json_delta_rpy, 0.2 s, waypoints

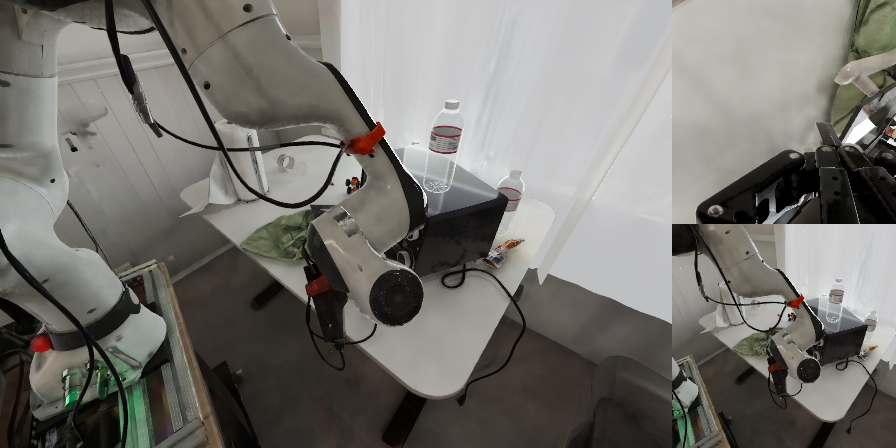R 459 -135 64, 28 69 -67, 15 65 74, 0. Camera 200 -502 567, 42 66 -62, 81 -58 -7

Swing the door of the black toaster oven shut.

{"arm": {"position": {"x": 10.8, "y": 22.9, "z": -16.3}, "rotation": {"roll": 0.0, "pitch": 0.0, "yaw": 0.4}}}
